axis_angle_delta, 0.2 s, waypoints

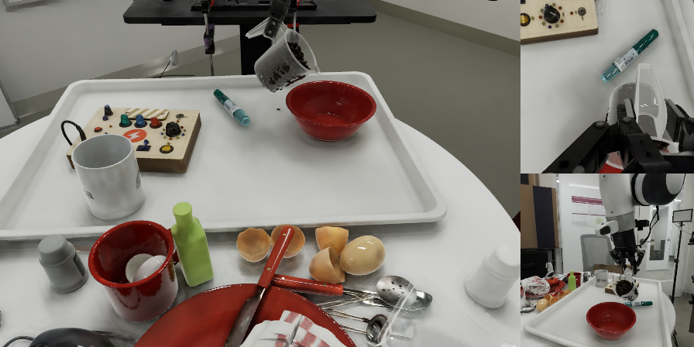R 456 26 185, -11 -35 -93, -98 21 4, 26. Camera 1119 11 426, -76 -1 -65, -1 100 0

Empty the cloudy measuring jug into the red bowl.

position: 1.5 1.5 0.4; rotation: -1.00 0.05 0.01 12.3; gripper: 0.0
